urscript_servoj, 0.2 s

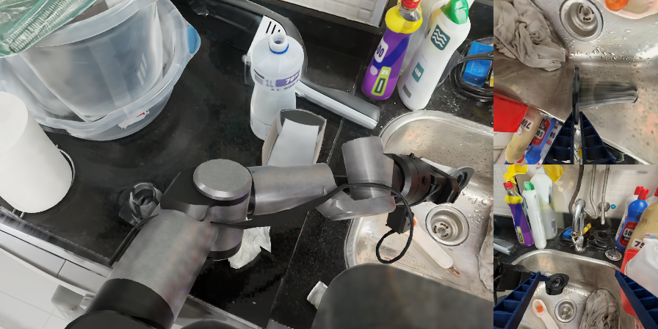R joints -8 -15 -41 -136 123 -77 64, 436 -312 161, 92 26 -28, 28 -96 3, 101. L joints -73 14 -69 -56 -128 -26 42, 551 -168 -38, 50 -60 -62, 46 79 -40, 7. Camera 31 70 813, 43 16 -89, 34 -94 0
servoj([-0.1482, -0.2598, -0.7231, -2.3800, 2.1483, -1.3422, 1.1202]) # right
rq_move(0) # right
servoj([-1.2770, 0.2476, -1.2003, -0.9856, -2.2404, -0.4472, 0.7261]) # left
rq_move(238) # left

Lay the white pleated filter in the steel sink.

servoj([-1.2762, 0.2476, -1.2011, -0.9889, -2.2443, -0.4440, 0.7264]) # left
rq_move(255) # left
